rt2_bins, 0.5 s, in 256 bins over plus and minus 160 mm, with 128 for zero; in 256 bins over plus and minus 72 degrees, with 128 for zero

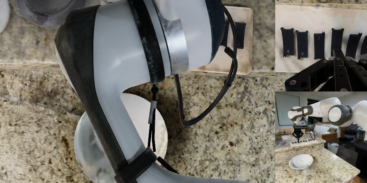R 761 220 157, 4 0 -100, 1 100 0, 2. Camera 554 222 803, 12 1 -99, 3 -100 -1

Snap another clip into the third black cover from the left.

0 128 128 129 128 128 128 253
